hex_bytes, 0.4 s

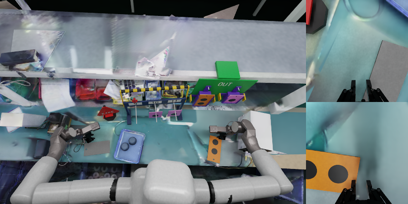R 506 1194 246, -14 99 1, 10 1 100, 21. L -411 1158 224, 25 96 12, 44 0 -90, 21. Camera 1222, 2 92 39, 100 -2 0

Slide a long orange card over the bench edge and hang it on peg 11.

7C88DA8707C46FA9B7AFB800800800800800800AFD
